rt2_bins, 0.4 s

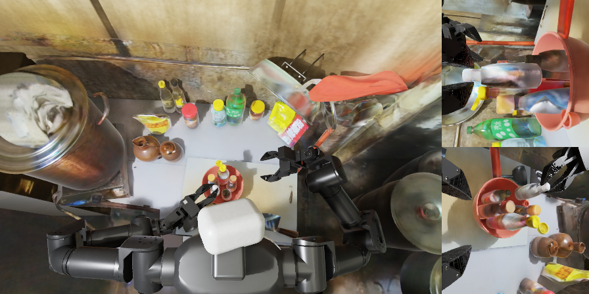R 367 -150 263, 3 69 -73, 100 -5 0, 70. L 284 54 258, 65 -71 -28, 74 67 1, 20. Camera 66 9 1380, 34 1 -94, 0 -100 -1

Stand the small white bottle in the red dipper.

0 128 128 128 128 128 128 63 131 126 66 128 127 128 255
